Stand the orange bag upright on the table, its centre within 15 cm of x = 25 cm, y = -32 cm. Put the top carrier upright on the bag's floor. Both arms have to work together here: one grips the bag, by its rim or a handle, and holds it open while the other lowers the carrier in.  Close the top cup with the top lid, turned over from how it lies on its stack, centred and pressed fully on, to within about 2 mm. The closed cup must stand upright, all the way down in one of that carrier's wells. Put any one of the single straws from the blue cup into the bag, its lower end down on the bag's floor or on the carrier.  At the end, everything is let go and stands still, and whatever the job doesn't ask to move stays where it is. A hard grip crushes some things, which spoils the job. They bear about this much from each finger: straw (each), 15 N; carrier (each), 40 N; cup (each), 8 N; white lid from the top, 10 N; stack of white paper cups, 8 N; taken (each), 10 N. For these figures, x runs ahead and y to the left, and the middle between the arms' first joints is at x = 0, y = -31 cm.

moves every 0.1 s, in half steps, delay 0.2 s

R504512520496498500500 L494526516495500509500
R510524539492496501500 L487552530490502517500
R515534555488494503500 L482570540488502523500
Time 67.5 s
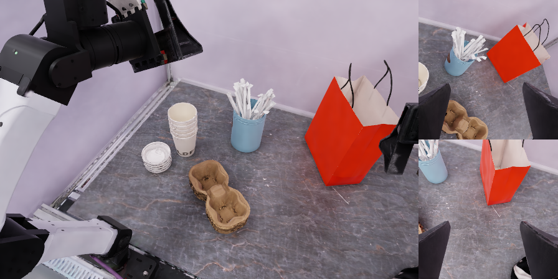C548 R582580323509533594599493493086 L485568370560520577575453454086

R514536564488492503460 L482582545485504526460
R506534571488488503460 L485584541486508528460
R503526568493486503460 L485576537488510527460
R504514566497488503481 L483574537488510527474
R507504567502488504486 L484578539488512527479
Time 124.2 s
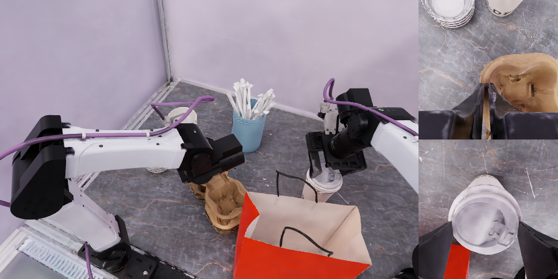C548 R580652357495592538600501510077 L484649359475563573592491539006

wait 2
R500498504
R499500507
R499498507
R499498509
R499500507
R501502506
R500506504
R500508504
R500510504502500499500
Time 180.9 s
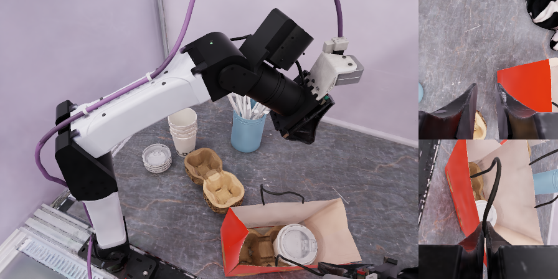C548 R542609287431554548512443581003 L548595344582556506507500400022

R502506499 L470510556502510488500
R502506499 L475504550502508488500
R502506499 L478500546503508488500
R500506500 L477504542505510485500
R500506500 L469512555503510486500
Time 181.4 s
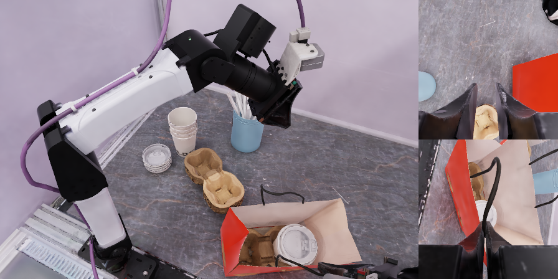C548 R542609287431554548512443582003 L541598356584554508510499400022

R500506500 L474506546503508488500
R500506500 L478504546505510485500
R500506500 L479508544505512485500
R500504500 L469518555503510486500
R502504499 L476510545503508488500
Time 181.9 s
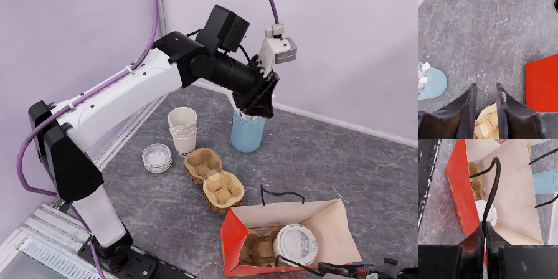C548 R542609287431554548513444582003 L534602367586550509511499401022

R501504497 L478510544505510487500
R501504497 L479512544505512487500
R499504498 L471520556503512486500
R502504499 L475518550502508488500
R502504499 L480526550500510489500
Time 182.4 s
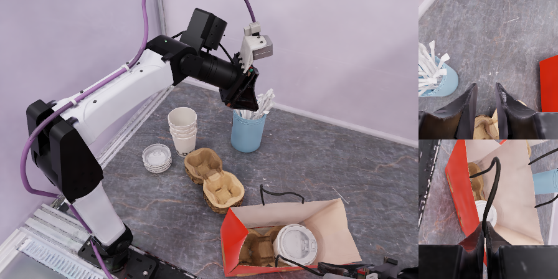C548 R542609287431554548513444582003 L527605378588546511512500401022

R502504499 L482536551499512492500
R502504499 L476546562499510492500
R502504499 L479544552497508493500
R502504499 L480542550497510493500
R499504498 L480538550498512490500
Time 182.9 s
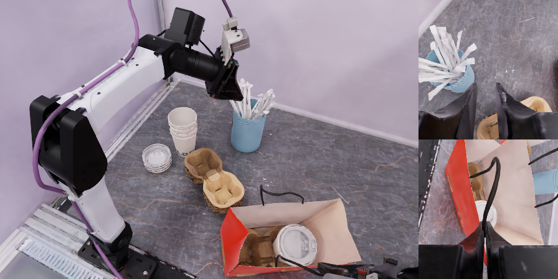C548 R542609287431554548513444582003 L519608390590542513514501401022

R499504498 L474538561498510490500
R502504499 L478532555498508490500
R502504499 L485524546501508491500
R502504499 L491510536504510490500
L493504534504510490500
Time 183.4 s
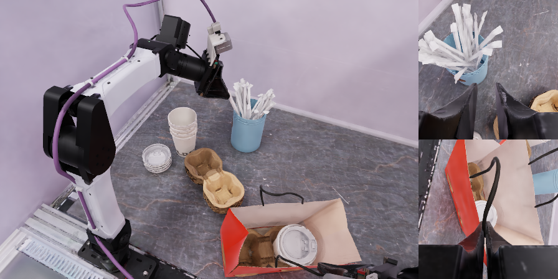C548 R542609287431554548513444582003 L512616401590541514516498401022

R502504499 L491504534504510490500
L495504530502510490500
L499502524502510490500
L500500520501510491500
L499500518501508491500
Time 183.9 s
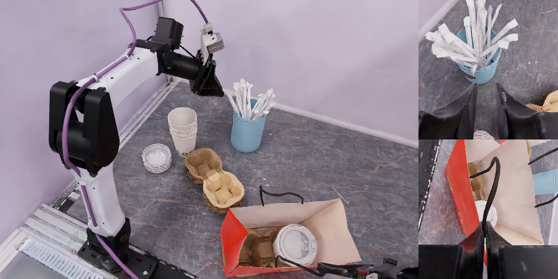C548 R542609287431554548513444582003 L508619407591539514516498401022

L499500518501508491500
L499504518501508491500
L502504514501508493500
L505502511501508493500
L506498508501508493500
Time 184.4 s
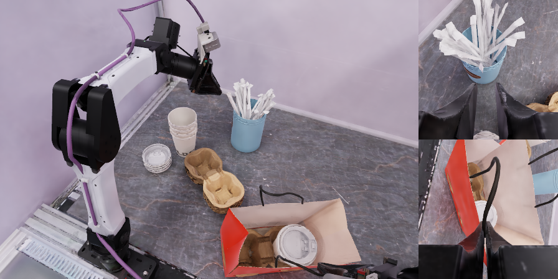C548 R542609287431554548513444582003 L507619409592537514516498401022

L507496506501508493500
L507496506499508494500
L507496506499508494500
L506498504500506496500
hold
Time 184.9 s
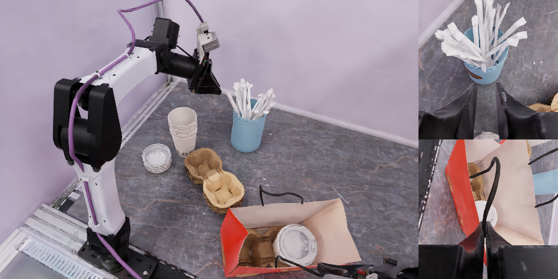C548 R542610287431554548512444582003 L507619410592536513514499401022

hold
hold
hold
hold
hold
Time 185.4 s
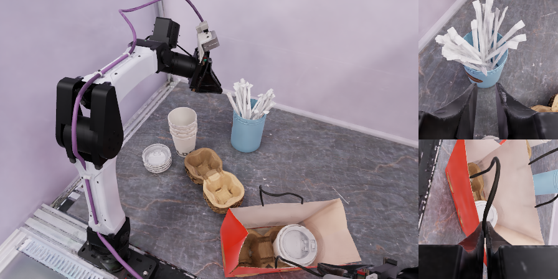C548 R542610287431554548512444582003 L508619411593534511512499401022

R498502496494498501498
R498502494487494501498
R498500496486496502498
R497498497483494501498
R497498497483494501498
R495496498483494501498
R497496497484494503498
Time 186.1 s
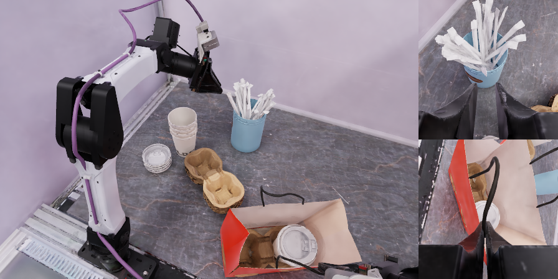C548 R542609287430555545513448584003 L508619411593534511512499401022

R497494497484494503498
R497492499484494503498
R496492500486494502498
R494490502486494502498
R496488502486494504498
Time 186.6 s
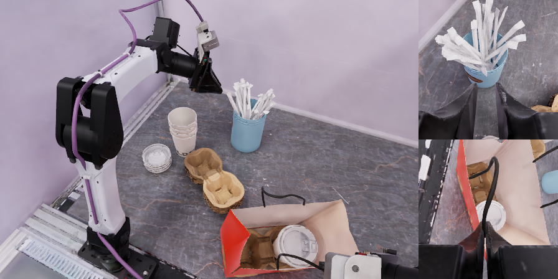C548 R542610287430559540514456589003 L508619411593534511512499401022

R497486503486496504498
R497486503489496505498
R495484504489494505498
R496482506489494505498
R496480510492496506498
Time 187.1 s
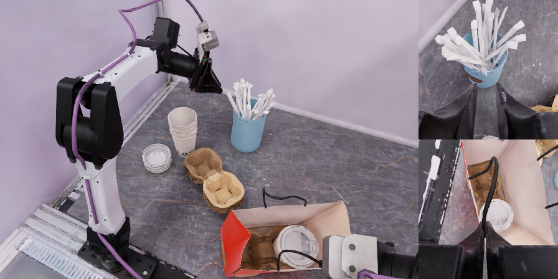C548 R542610288430562534514465593003 L508619411593534511512499401022

R495478515496498506498
R496476517
R497476514502498506498
R495476513506498504498
R494476511509496505498
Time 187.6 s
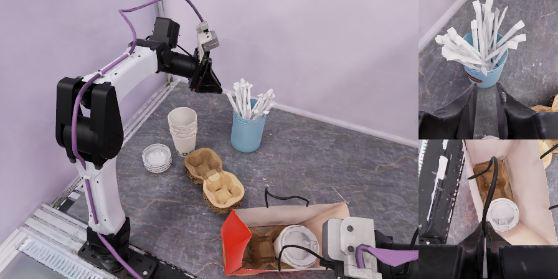C548 R543610288429564529515473595003 L508619411593534511512499401022

R494476511510496504498
R496476510510498504498
R496476510510498504498
R496476510510498504498
R496478510510498504498
R495478509509498505498
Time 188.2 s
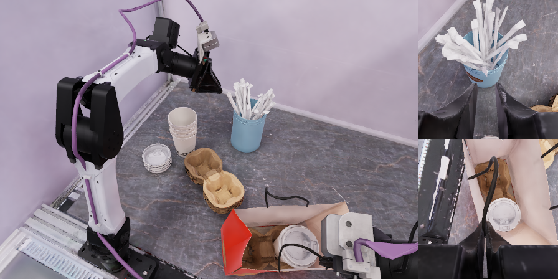C548 R543610289429565528515475596003 L508619411593534511512499401022

R496480506509498505498
R495484504507498506498
R494490502504498505498
R494494502
R494494502
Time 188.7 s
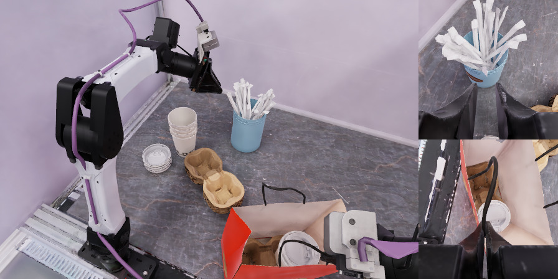C548 R543608290429564530515472595003 L508619411593534511512499401022

R494494502
R496496502
hold
hold
hold
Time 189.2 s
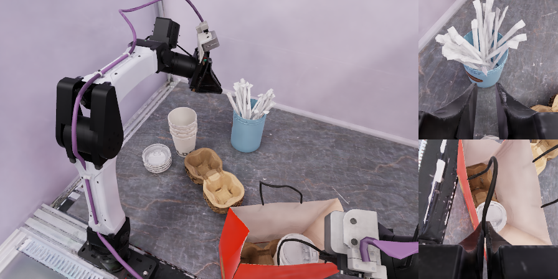C548 R542607290428563530514471595003 L508619411593534511512499401022

hold
hold
hold
hold
hold
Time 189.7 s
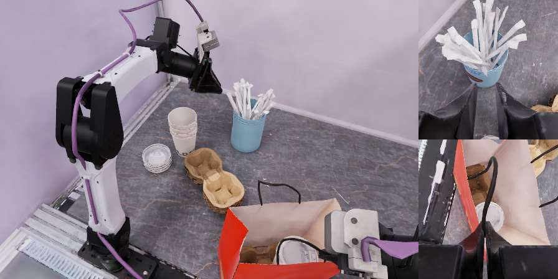C548 R542607290428562530514471595003 L508619411593534511512499401022

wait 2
R502502499499502498540 L512516503496492500500
R502502499499502498540 L527532506491484499500
R502504499499502498540 L535544511488476498500
R503502501499500498517 L543534514494474496500
R503502501501500497513 L540508522504478494500
R501504502501500497506 L534492529510484493500
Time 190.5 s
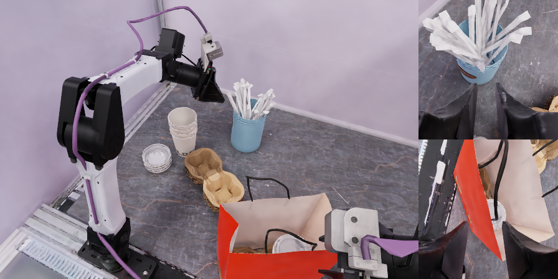C548 R542607290428562530515472595046 L510629409592538513518490402022

L530482531514488492500
L529488527513492495500
R503502501 L522494521509494496500
L515496515507496497500
L509498516505498496500
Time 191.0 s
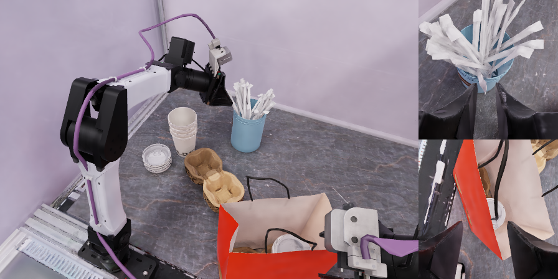C548 R542607290428562530515472595055 L516631411591537520525490404022

L506500515
L505502513503498497484
L505502511504498498484
L504500509504498498489
L503502503
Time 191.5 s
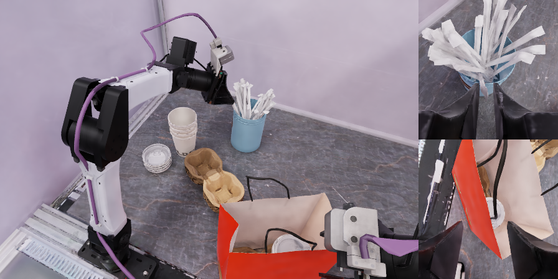C548 R542607290428563531516471595055 L517631412591536521526492404011

hold
hold
R511500491497500497500 L496488500
R521498482493502494500 L490474498
R530490479492502492500 L477448497
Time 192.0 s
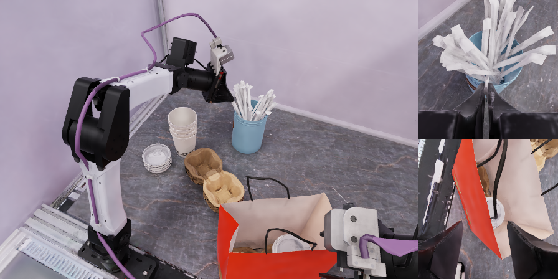C548 R542607290428563531515471595055 L517631413591535522526493404004

R534478477495504493500 L467422494
R533474480496504495500 L459396491
R528482479494504496500 L452382490
R523488482493502494500 L455392482
R518490481492502497500 L455390476504506498500
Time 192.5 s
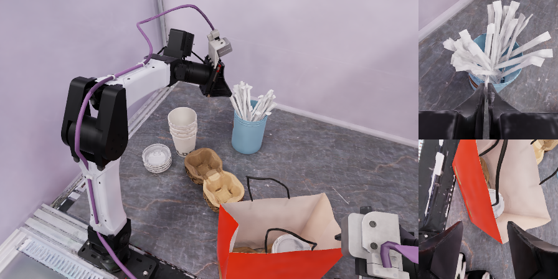C548 R547604288431565532516470594055 L514625414590536523528491404004

R518486481492502497500 L453388472504506498500
R518488486493502499500 L458392472504506498500
R518482490496504500500 L455388471504506498500
R515480494496504502500 L457400470502506499500
R510478493496504502500 L459412470500506500500
